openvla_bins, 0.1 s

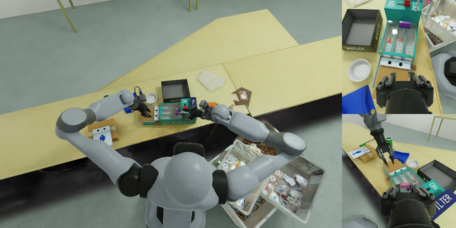R 72 -12 1192, -66 -5 75, 50 -77 39, 29. L -146 3 1288, 39 33 86, 23 87 -43, 39. Camera 1249, 0 -46 -89

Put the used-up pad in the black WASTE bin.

139 131 127 130 131 138 0 131 122 133 126 125 139 116
